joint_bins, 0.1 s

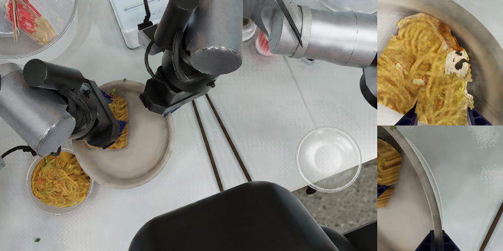R joints -65 -47 50 -103 -86 82 -36, 333 -42 128, -5 36 -93, 16 -92 -36, 7. L joints -59 46 -49 -103 73 79 -72, 370 42 99, 4 -29 -96, 99 16 0, 45. Camera 137 -8 1063, 17 -6 -98, -36 -93 0

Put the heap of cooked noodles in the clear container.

128 128 128 128 128 128 128 0 126 131 131 124 132 132 126 106
